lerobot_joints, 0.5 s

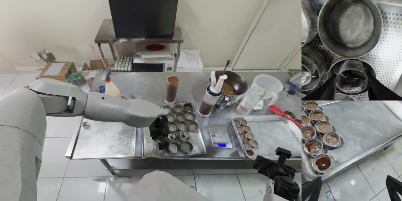R joints 6 -9 1 98 0 -41 0, 593 -280 99, 77 -7 -63, 3 -99 15, 89. L joints 48 55 -87 -98 -31 2 63, 454 238 40, 0 0 -100, -66 75 0, 41. Torso joints -46. Base. Head 31 51. Camera 121 81 825, 53 33 -78, 53 -85 0
{"right_j1.pos": 6.0, "right_j2.pos": -8.9, "right_j3.pos": 0.9, "right_j4.pos": 98.1, "right_j5.pos": 0.1, "right_j6.pos": -41.5, "right_j7.pos": 0.2, "right_grip.pos": 99, "left_j1.pos": 47.5, "left_j2.pos": 54.5, "left_j3.pos": -87.4, "left_j4.pos": -97.7, "left_j5.pos": -30.8, "left_j6.pos": 2.0, "left_j7.pos": 62.5, "left_grip.pos": 46, "t1.pos": -45.7, "forward.pos": 0.0, "left.pos": 0.0, "turn_left.pos": 0.0, "pan.pos": 31.4, "tilt.pos": 51.3}

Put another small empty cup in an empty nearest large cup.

{"right_j1.pos": 6.0, "right_j2.pos": -8.9, "right_j3.pos": 0.9, "right_j4.pos": 98.1, "right_j5.pos": 0.1, "right_j6.pos": -41.5, "right_j7.pos": 0.2, "right_grip.pos": 99, "left_j1.pos": 47.2, "left_j2.pos": 54.2, "left_j3.pos": -87.5, "left_j4.pos": -97.1, "left_j5.pos": -31.0, "left_j6.pos": 1.9, "left_j7.pos": 62.1, "left_grip.pos": 62, "t1.pos": -45.7, "forward.pos": 0.0, "left.pos": 0.0, "turn_left.pos": 0.0, "pan.pos": 31.4, "tilt.pos": 51.2}
